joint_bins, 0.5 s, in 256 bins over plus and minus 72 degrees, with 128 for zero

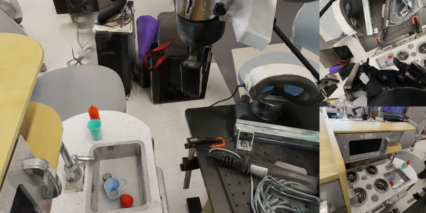R joints -12 -18 1 -149 -15 124 24, 367 -108 391, -15 -18 -97, 41 89 -22, 86. Camera 487 277 697, -7 -71 -70, -99 10 0

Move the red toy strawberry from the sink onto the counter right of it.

128 167 130 141 118 153 180 199
